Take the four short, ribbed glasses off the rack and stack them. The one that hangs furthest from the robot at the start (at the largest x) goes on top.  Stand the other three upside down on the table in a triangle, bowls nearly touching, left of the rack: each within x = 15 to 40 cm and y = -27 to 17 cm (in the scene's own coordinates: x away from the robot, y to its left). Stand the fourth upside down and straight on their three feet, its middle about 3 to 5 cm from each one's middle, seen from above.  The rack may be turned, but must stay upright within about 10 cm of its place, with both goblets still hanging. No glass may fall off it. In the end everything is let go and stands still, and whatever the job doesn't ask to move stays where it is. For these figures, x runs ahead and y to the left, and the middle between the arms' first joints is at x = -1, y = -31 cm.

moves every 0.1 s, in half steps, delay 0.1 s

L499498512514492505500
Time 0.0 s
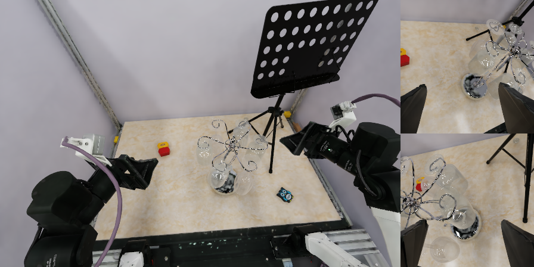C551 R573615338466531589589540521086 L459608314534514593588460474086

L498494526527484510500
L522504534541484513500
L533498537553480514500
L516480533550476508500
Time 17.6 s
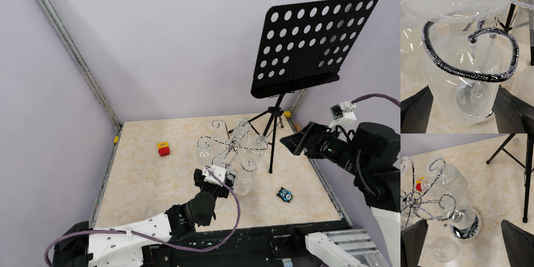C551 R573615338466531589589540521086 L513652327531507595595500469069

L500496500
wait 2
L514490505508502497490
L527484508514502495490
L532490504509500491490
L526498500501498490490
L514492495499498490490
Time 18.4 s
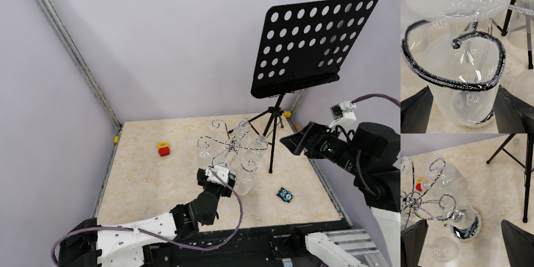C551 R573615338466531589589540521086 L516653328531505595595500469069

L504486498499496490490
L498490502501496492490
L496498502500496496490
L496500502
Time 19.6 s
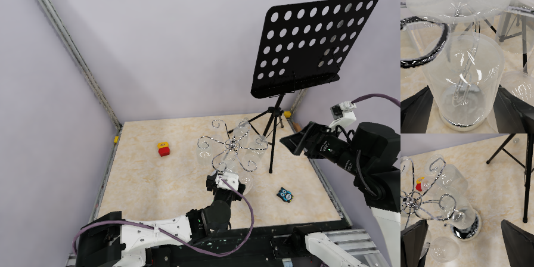C551 R573615338466531589589540521086 L522654325522499598597497478069

L481480483506492521490
L484496475502500522490
L484504467500508522490
L485506463499514516490
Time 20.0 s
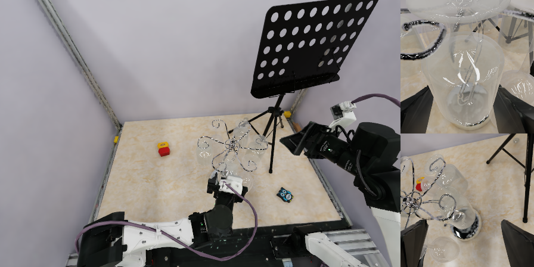C551 R573615338466531589589540521086 L522652322520498598598501480069

L481510458497518514490
L475520458495520512490
L473520458495520510490
L471520458496516506490
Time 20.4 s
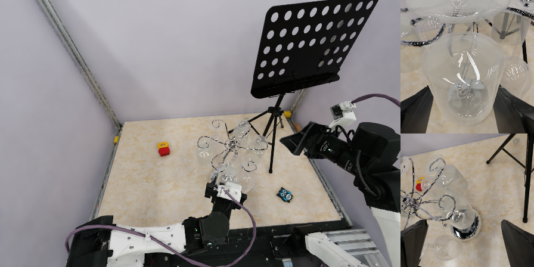C551 R573615338466531589589540521086 L520651317526499597597503474069

L471520460496514502490
L477518462506524504490
L483518465513536509490
L490528467521546512490
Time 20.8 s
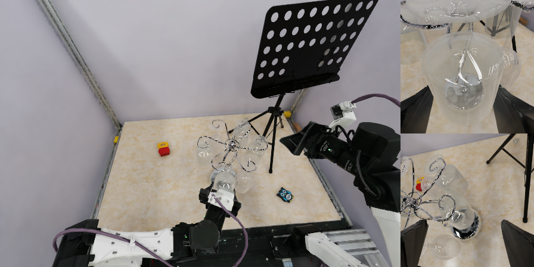C551 R573615338466531589589540521086 L517650311534499594594499466069

L503530466523556512490
L508530469523554512490
L512526471521550510490
L512534477518552507490
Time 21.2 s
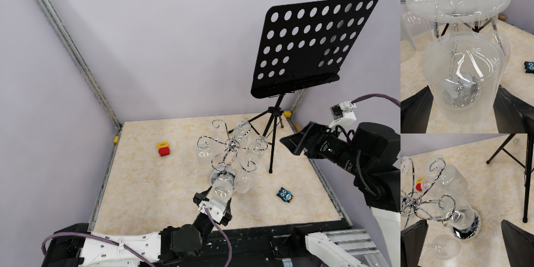C551 R573615338466531589589540521086 L516654308553493585585505448069

L514548479516558505490
L507572490511564509490
L506584494509568513490
L496584498505568514490
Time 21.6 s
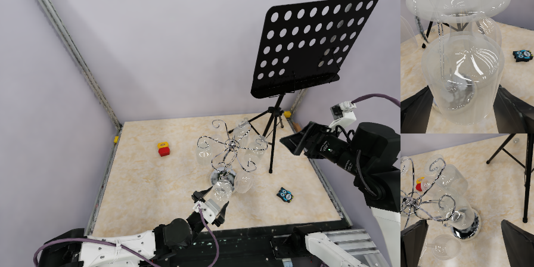C551 R573615338466531589589540521086 L515662309569492572573511432069

L488578493503570512490
L489566487501564510490
L479564484501558510490
L471558484503554510490
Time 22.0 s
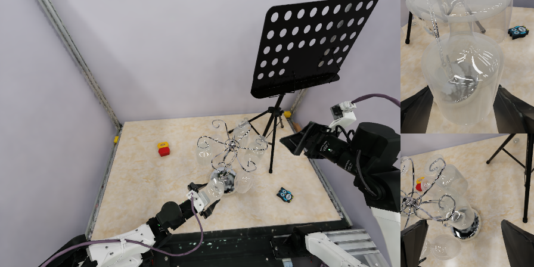C551 R573615338466531589589540521086 L511675316584501555554514417069

L457556491503548508490
L463544487506540506490
L463540491506534506490
L460536497510532507490
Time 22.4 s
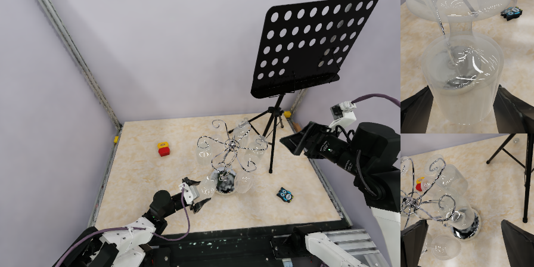C551 R573615338466531589589540521086 L504682321589505545545513411069

L447538512510526507490
L453534513508520507490
L463528515508520505490
L470520526508520501490
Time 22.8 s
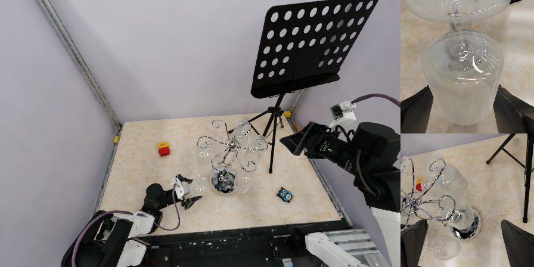C551 R573615338466531589589540521086 L495689325591509541540511409069

L463524543506516500490
L465522538504512500490
L470520530504514502490
L472520526504514502490
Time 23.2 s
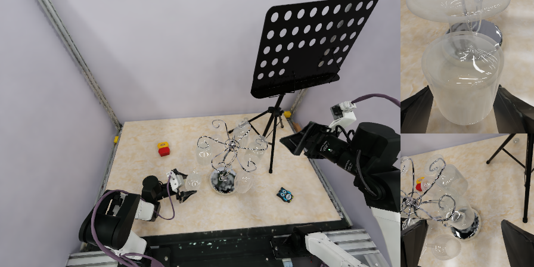C551 R573615338466531589589540521086 L489693333591510539539509408069

L473528538498514500490
L475538540490510497490
L483538535488512495490
L488528523490512493490
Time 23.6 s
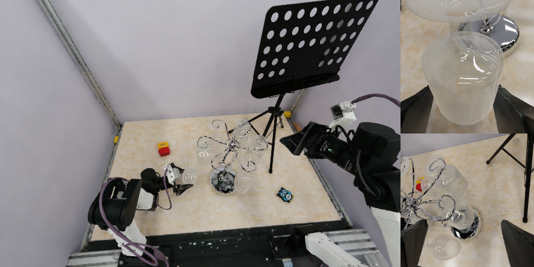C551 R573615338466531589589540521086 L485698343592510538537508407069

L493524512490512493490
L494522504490510495490
L496522496488510495490
L496522494488508495490
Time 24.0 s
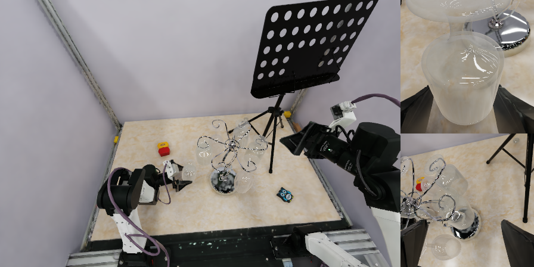C551 R573615338466531589589540521086 L484701347593508536535505407069

L494522494488508495490
L495522492488506497490
L494520494490506497490
L495516492490506497490
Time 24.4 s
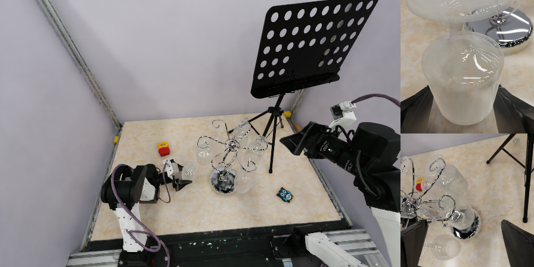C551 R573615338466531589589540521086 L484703349593508535535501406069

L495516490490506497490
L495512486492506497490
L497508484494506498490
L497508484494506500490
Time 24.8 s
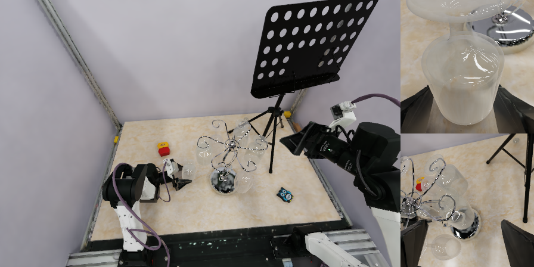C551 R573615338466531589589540521086 L484704350594508535535500406069

L497508484494506500490
L497508484494506500490
L499508486494504500490
L499508488494502500490
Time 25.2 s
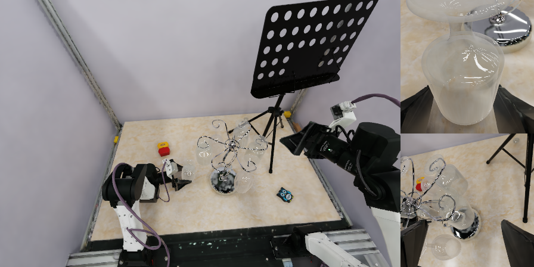C551 R573615338466531589589540521086 L483704349594508533533500406069

L501508492
L500508494
L500508494
L500506494
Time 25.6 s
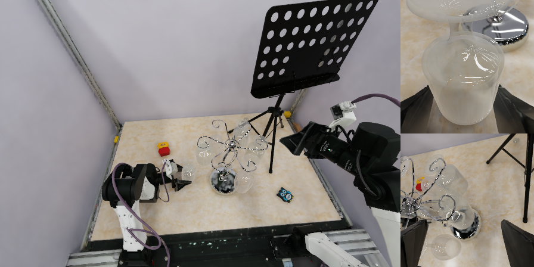C551 R573615338466531589589540521086 L484705348595508532532498405069

L500506496
L500504498
hold
hold
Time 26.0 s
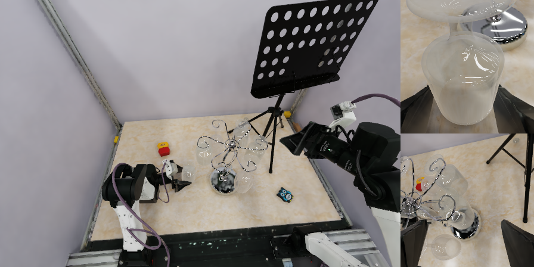C551 R573615338466531589589540521086 L484705347595508532532497405069

hold
L500506502502500500490
L498512506504500500490
L498520504
L498520502504500500490
L500506506506500500490
L499494508510500501490
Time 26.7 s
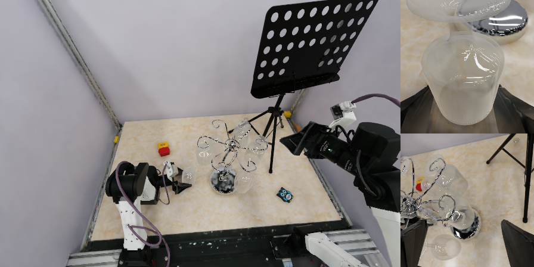C551 R573615338466531589589540521086 L484710346595510531532493405069

L499488510512500501490
L497488510512500501490
L499488510512500501490
L499486510512500501490
L499494510510500501490
L499502508508500501490
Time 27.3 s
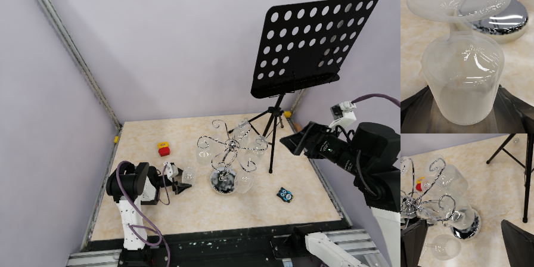C551 R573615338466531589589540521086 L484711346595509531532494405069

L497508508506500500490
L498514506
L500510506
L499504508
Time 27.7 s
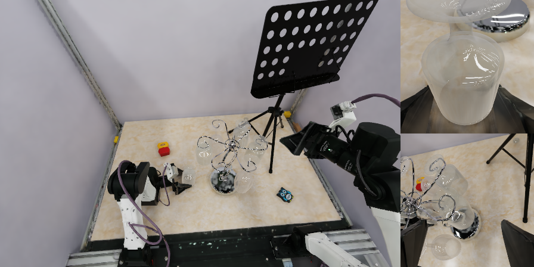C551 R573615338466531589589540521086 L483711346595509531532496405069

L500504506500500500516
L500504506500500500516
L500504506498500500515
L500504506
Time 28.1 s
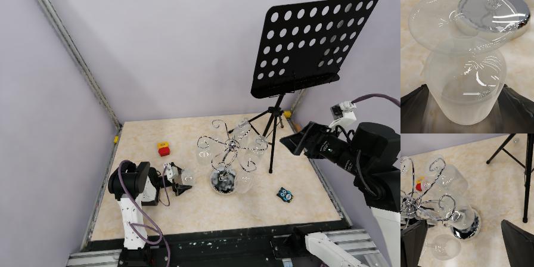C551 R573615338466531589589540521086 L483711347595508531532498405083

L500506504
L500506502
L498508498
L492490495
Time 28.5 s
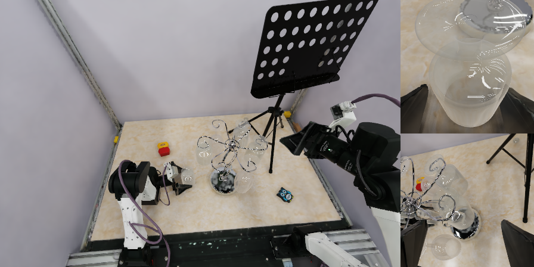C551 R573615338466531589589540521086 L483711348595508531532499405083

L486472493
L479444490
L475414488
L475406484
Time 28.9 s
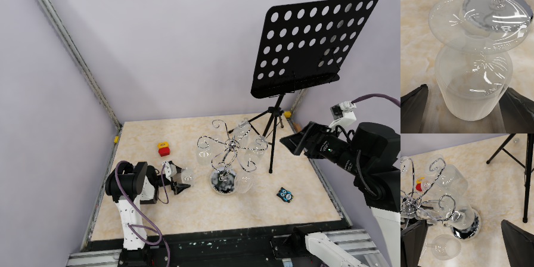C551 R573615338466531589589540521086 L481709348594509533533496406083

L476418476
L486458473492502499500
L496488472488504499500
L504504474490504499500
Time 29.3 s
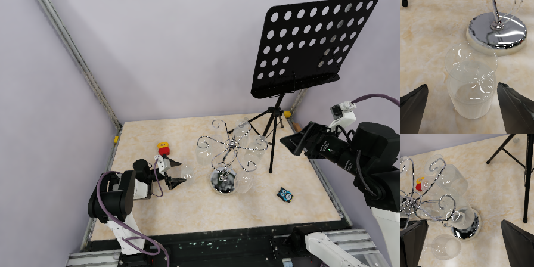C551 R573615338466531589589540521086 L477695349594508534534501406083

L506506478492504499500
L505500480
L505498482
L503496484
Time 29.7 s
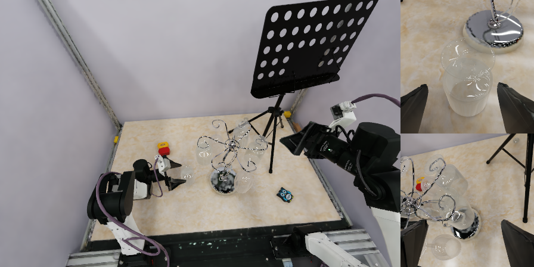C551 R573615338466531589589540521086 L477697347594509533533497406083

L503494490
L502494494
L502498498
hold
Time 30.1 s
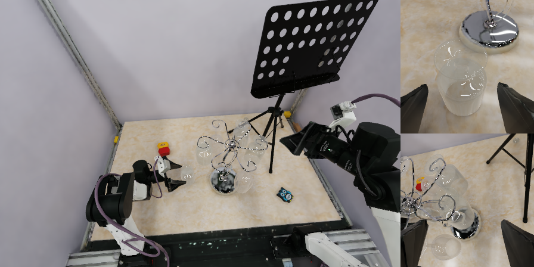C551 R573615338466531589589540521086 L477696346594509532532497405083

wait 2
L490478503492488497500
L476456504484476497500
L480416501484470493500
L484388503486466493500
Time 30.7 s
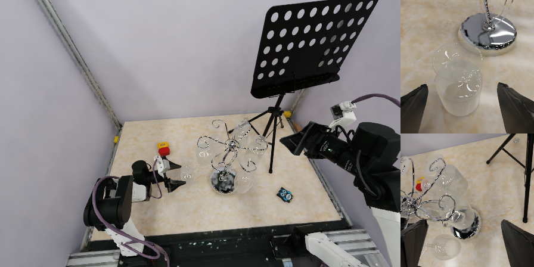C551 R573615338466531589589540521086 L477692345594508534535496406083

L506374502491468489500
L522372502489470487500
L538376495489472483500
L545374491490472479500
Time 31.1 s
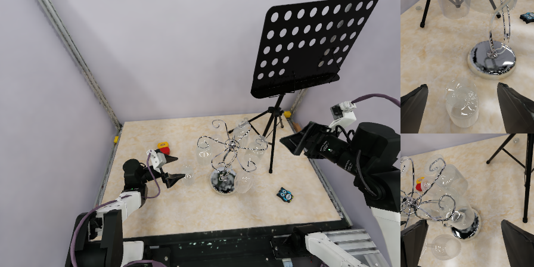C551 R573615338466531589589540521086 L478670343590503544544500410083

L541364489494472477500
L535356489498472474500
L527378486502478478500
L523406486503484482500
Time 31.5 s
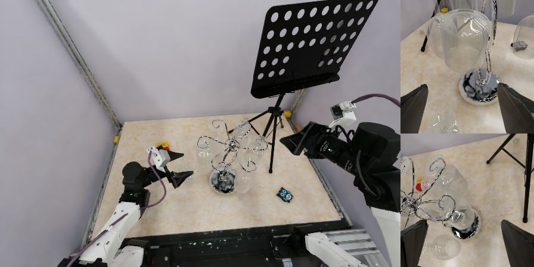C551 R573615338466531589589540521086 L487650336587494549549500413083

L510448501497488490500
L501472516495488492500
L494480524492488493500
L492482525494488494500
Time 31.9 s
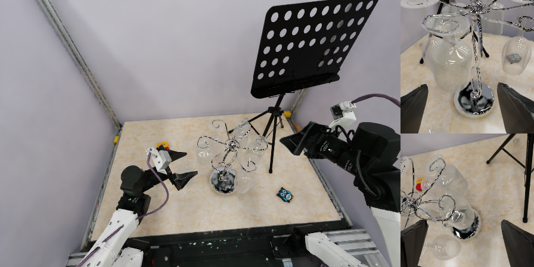C551 R573615338466531589589540521086 L490643332586490549549500413083

L494480524496490494500
L494478522498490494500
L497480520498492496500
L497488514498494498500
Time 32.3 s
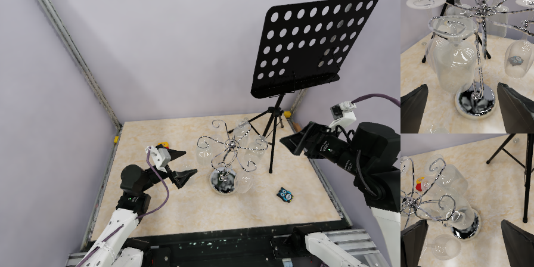C551 R573615338466531589589540521086 L490642333585489552552498415083

L499496508
hold
hold
hold
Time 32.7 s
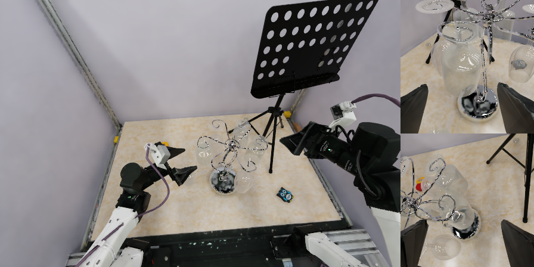C551 R573615338466531589589540521086 L489641335583489554554497416083

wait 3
L505526510503500508500
L510554521505500514500
L514578531505498520500
L523570542512496523500
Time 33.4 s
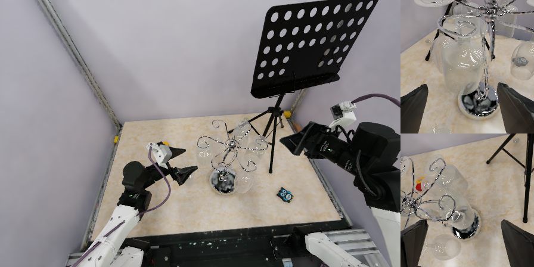C551 R573615338466531589589540521086 L490645337584493554554497416083

L531550546520496524500
L523528536521496518500
L524514532519496511500
L522498528518496507500
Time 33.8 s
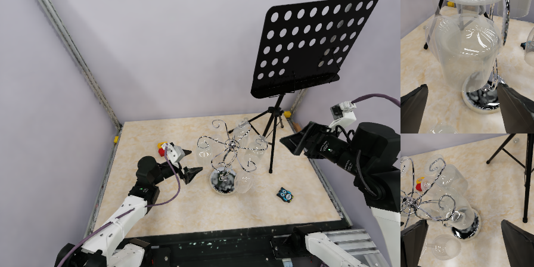C551 R573615338466531589589540521086 L495656342584502554554501416083

L526496526516498505500
L526500524514498505500
L515496517512498503500
L513488513512498501500
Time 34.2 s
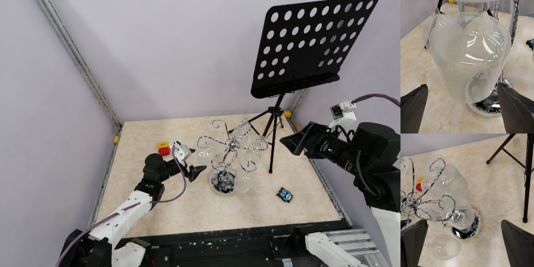C551 R573615338466531589589540521086 L498658345584504554554504416083

L513480509512500499500
L520476507512502497500
L520480505510502497500
L520480503508502497500
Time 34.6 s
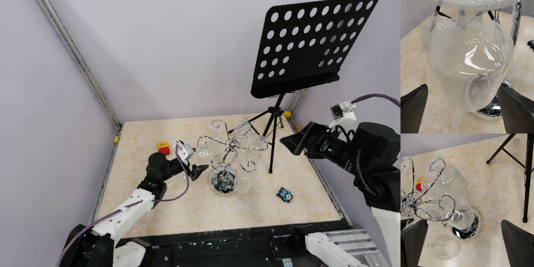C551 R573615338466531589589540521086 L501658346584504554554504416083

L516480503508502497500
L510480503508502497500
L506484504508502499500
L502486502508500499500
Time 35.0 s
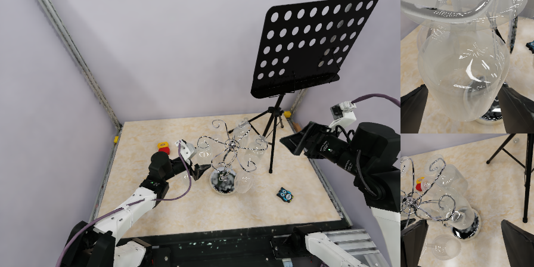C551 R573615338466531589589540521086 L503658346585504553553504415083

L502486502508500499500
L502486502508500499500
L502486500506502498500
L502488500506502498500
L502488500506502498500
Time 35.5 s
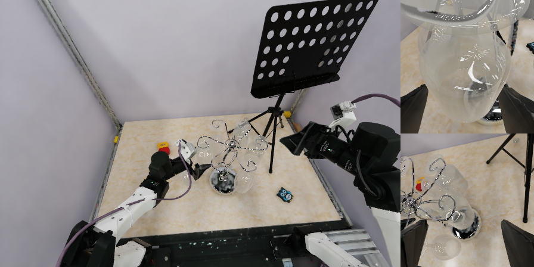C551 R573615338466531589589540521086 L503657347585503553553505415083

L502492500
L500496500
hold
hold
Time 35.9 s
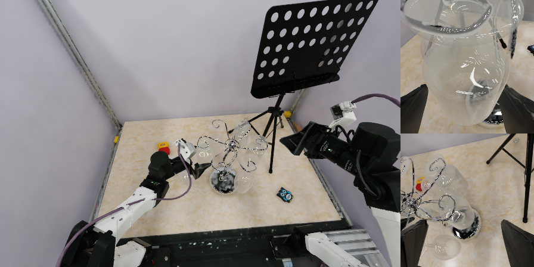C551 R573615338466531589589540521086 L503656347585501553553506416083

hold
hold
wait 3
L500502496
L498502494
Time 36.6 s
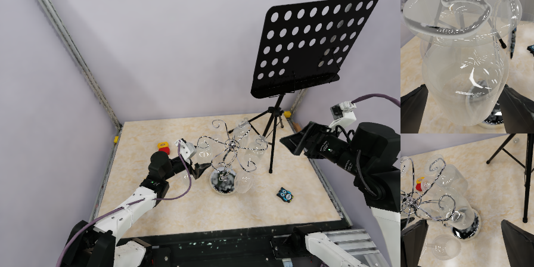C551 R573615338466531589589540521086 L503656347585501553553506415083

L498502494
L498502496
L498502496
L498502496
L498502496500498500469
L498502496500498500469
L496502496498498500476
L496502496498498500487
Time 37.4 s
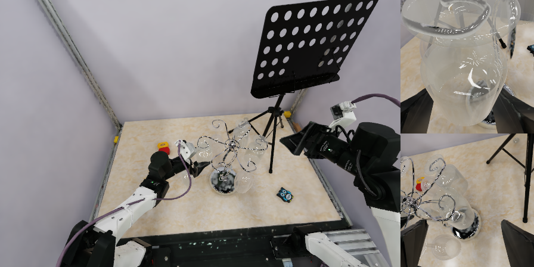C551 R573615338466531589589540521086 L503656347585501553553507415067

L496502496498498500486
L498502496500500500486
L494492496498500500490
L490482495496500502490
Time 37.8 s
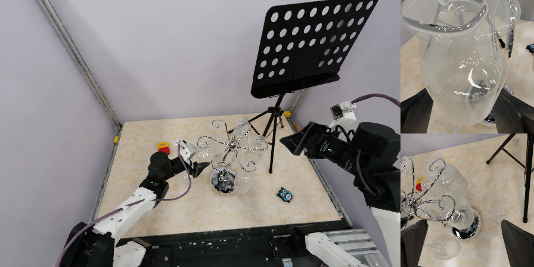C551 R573615338466531589589540521086 L503656346585501553553506415067

L484478493490500503490
L482474493488500503490
L480474495488502503490
L480474497490502503490
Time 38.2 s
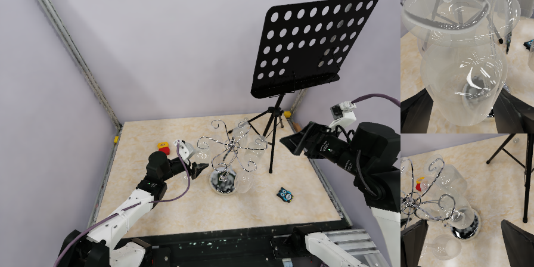C551 R573615338466531589589540521086 L501656344584506554553503416067

L486474499494502502490
L492474501
L498474502
L498474504
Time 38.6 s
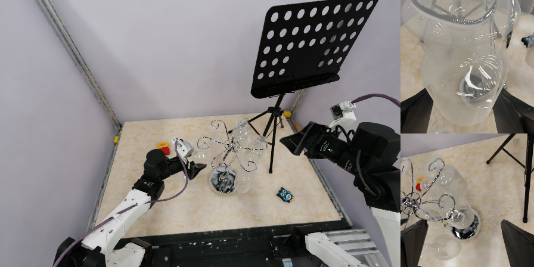C551 R573615338466531589589540521086 L499656343584511554554499416067

L498474504
L500474504504504498490
L500474504504504496490
L500474504506502496490
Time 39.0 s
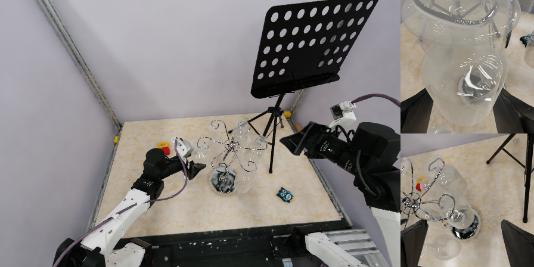C551 R573615338466531589589540521086 L499655343584511553553498415067

L502480504506502496490
L502486504
L502490504
L502492504
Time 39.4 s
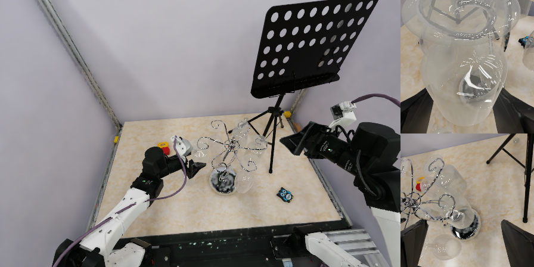C551 R573615338466531589589540521086 L499653343585510552552499415067

L500494504
L500494504
L500496504
hold
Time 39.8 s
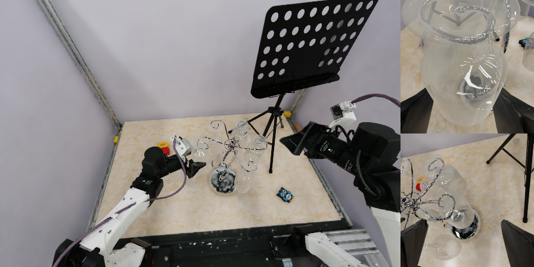C551 R573615338466531589589540521086 L499653343585509552552500415067

hold
hold
hold
hold
